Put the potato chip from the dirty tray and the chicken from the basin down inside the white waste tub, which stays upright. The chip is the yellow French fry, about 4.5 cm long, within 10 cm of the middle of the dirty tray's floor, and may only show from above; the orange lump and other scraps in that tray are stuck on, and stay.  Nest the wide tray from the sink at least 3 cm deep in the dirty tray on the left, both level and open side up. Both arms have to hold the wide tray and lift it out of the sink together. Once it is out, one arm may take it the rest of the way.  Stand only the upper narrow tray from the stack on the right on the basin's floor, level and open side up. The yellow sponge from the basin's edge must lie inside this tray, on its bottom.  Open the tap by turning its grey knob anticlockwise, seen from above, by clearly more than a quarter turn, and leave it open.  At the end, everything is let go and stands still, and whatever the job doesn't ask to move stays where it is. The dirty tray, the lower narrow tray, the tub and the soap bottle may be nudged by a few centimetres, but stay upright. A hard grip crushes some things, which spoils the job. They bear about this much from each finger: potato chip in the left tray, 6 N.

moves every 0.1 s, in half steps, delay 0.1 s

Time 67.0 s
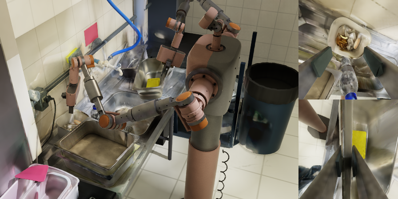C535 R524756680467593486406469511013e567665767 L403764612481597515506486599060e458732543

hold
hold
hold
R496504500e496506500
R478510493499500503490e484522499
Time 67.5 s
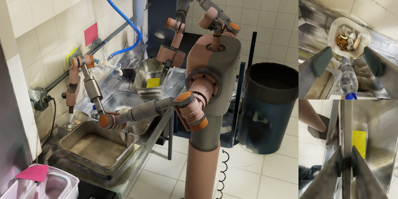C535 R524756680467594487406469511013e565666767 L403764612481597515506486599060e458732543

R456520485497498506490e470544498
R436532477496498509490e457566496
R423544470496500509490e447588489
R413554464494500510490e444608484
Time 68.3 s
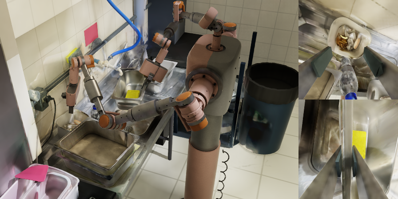C535 R493775670453587483412455516013e550702762 L403764612481597515506486599060e458732543

R435608471497514506490e491656453
R450612479497516504490e504652448
R467612484500518500490e517640446
R480608488502518499490e526626446
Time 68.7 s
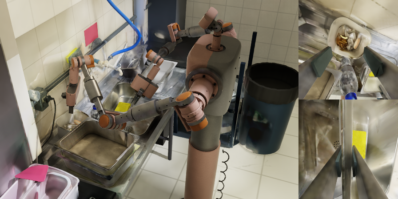C535 R479797667447584488417451526013e549733752 L403764612481597515506486599060e458732543

R494600492502514499490e530606450
R502586495503512496490e530584459
R505564497503510496490e525560466
R505536497e517536480
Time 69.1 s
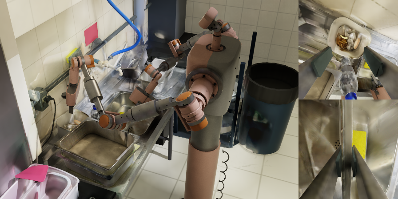C535 R478815666447585495419451533013e553752744 L403764612481597515506486599060e458732543

R503512496e507514492
hold
hold
hold
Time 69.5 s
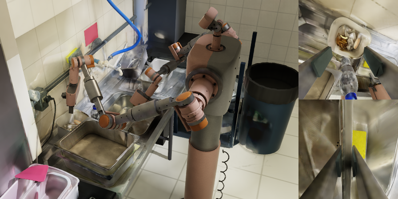C535 R478820666448585497419452535013e556757741 L403764612481597515506486599060e458732543

hold
R499512498
R499524498
R502530499
R502518499
R502518499
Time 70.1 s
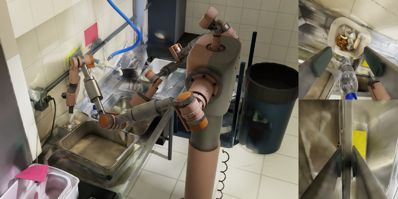C535 R478824666448585497419452534013e557758740 L403764612481597515506486599060e458732543

R500524500
R502530499
R502518499
R502506499500500500532
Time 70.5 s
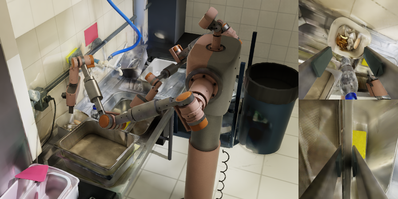C535 R478828666448585497420452535013e558760740 L403764612481597515506486599060e458732543

R500502500501500502532
R503502501500502500518
R503502501
hold
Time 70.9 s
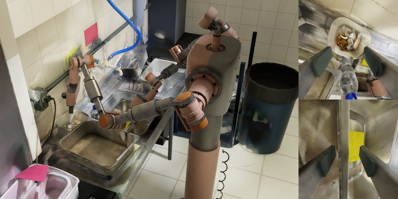C535 R477828665446584497420450534044e558760740 L403764612481597515506486599060e458732543

hold
R523468501
R545434504
R540408499497508495500
R529398496494516489500
R520396496494520489500
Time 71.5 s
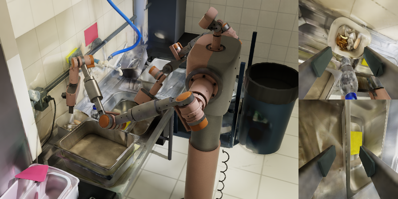C535 R485814665450586498420454539044e556757741 L403764612481597515506486599060e458732543

R520396494494520489500
R517396498493520490500
R515394503492520489500
R511394508493520488500
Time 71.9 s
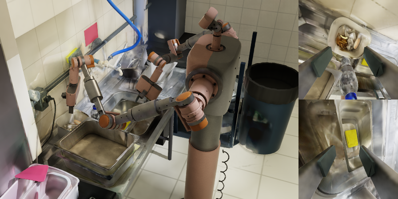C535 R490793665457590502424463553044e548749738 L403764612481597515506486599060e458732543

R506396511494520489500
R499396514494520489500
R493396517492520489500
R482396521492520489500
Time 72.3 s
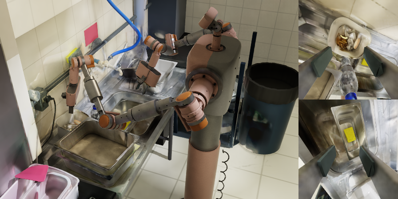C535 R491772668466594503430472566044e540740734 L403764612481597515506486599060e458732543

R472398524493522488500
R462402527493522488500
R458408527492520489500
R447412528492522489500
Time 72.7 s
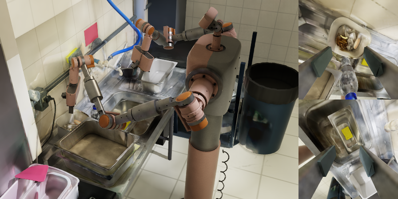C535 R485751673475597503439482577044e533726730 L403764612481597515506486599060e458732543

R441414529493522488500
R436420529493522488500
R435426527493522488500e484402479
R433430526493522488500e488396473
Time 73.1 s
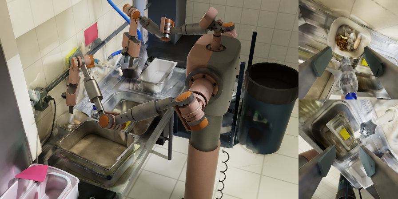C535 R472735680485599501451492587044e529710726 L403764612481597515506486599060e458732543

R428432527493522488500
R457462513496514493500
R490488503
hold
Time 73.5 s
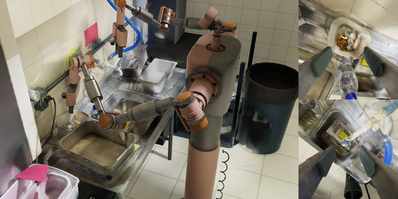C535 R461724684491600499461498592044e527694721 L403764612481597515506486599060e458732543

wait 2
R499512498
R499524498
R499528498
R499528498500498500500
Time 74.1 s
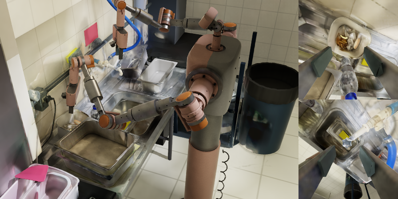C535 R461727683491600499460498592044e527696720 L403764612481597515506486599060e458732543

R498530496
R497526499
R497526499e503504510
R497528499e503504510
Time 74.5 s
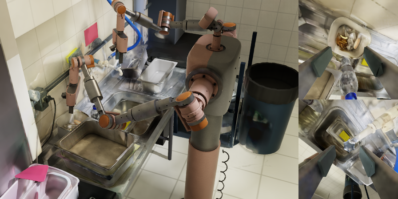C535 R461733682491600498459498591044e527700721 L403764612481597515506486599060e458732543

R500530500502498499500
R499528498
R497530499
R497526499
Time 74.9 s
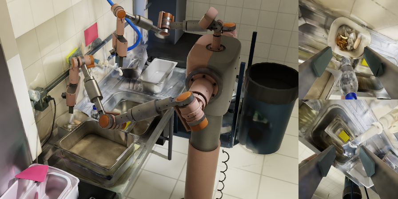C535 R461738681491600499459498591044e527702722 L403764612481597515506486599060e458732543

R499514498499500498475
R500504500500500500475
R500500500500500500492
hold
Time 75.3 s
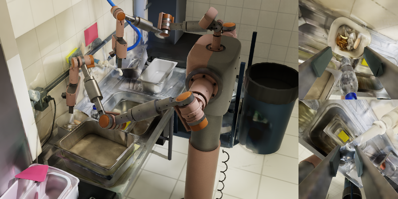C535 R460741682491600499459498591023e527704723 L403764612481597515506486599060e458732543

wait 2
R500500500504452500506
R500500500507406501500
R500500500510398502500
R501500502510396502500
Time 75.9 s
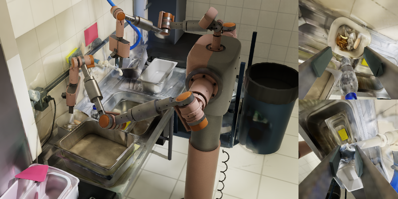C535 R460741682492600498422494563024e528702724 L403764612481597515506486599060e458732543

R501500502510396502500e505476513
R501500502510396502500e505476513
R499500503510396502500
R499500503509396500500
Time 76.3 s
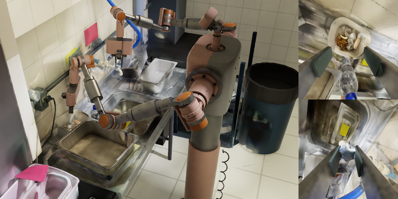C535 R460741682491600499402491485024e529698726 L403764612481597515506486599060e458732543

R500500500509396500500
R500500500510398502500
R500500500510396502500
R500502500510396502500
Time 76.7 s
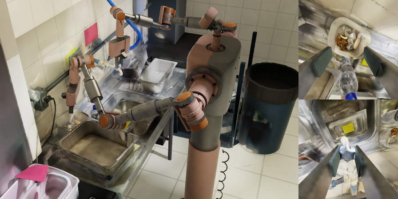C535 R460741682492600499436494423024e529696727 L403764612481597515506486599060e458732543

R500500500504444500520
R500500500500492500521
R500500500500500500506
hold
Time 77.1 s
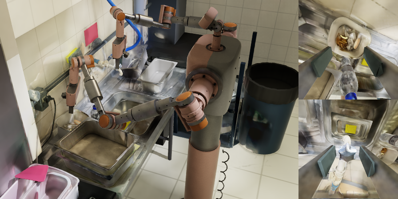C535 R460741682492600499476497403044e529694727 L403764612481597515506486599060e458732543

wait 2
R503460501
R507420501
R531408504
R557412506
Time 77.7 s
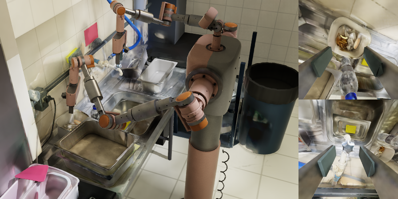C535 R461734683492600499476497403044e529690727 L403764612481597515506486599060e458732543

R538450503
R509486504
hold
hold
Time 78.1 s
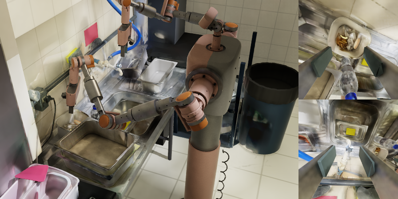C535 R469722683492600499477497403044e531685729 L403764612481597515506486599060e458732543

hold
hold
hold
hold
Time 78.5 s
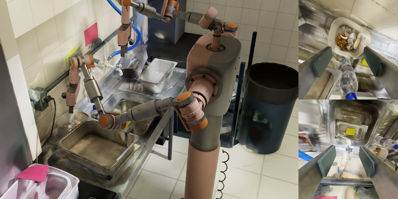C535 R469722683492600499477497403044e531685729 L403764612481597515506486599060e458732543

hold
hold
hold
hold
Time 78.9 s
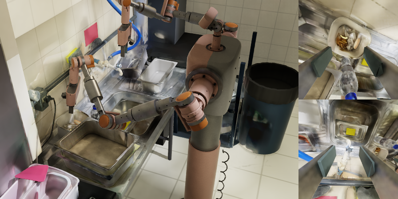C535 R469722683492600499477497403044e531685729 L403764612481597515506486599060e458732543

hold
hold
hold
hold
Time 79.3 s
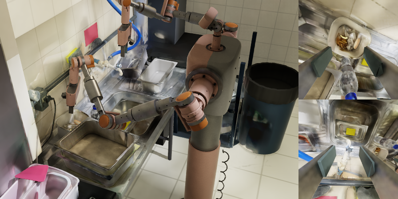C535 R469722683492600499477497403044e531685729 L403764612481597515506486599060e458732543

done
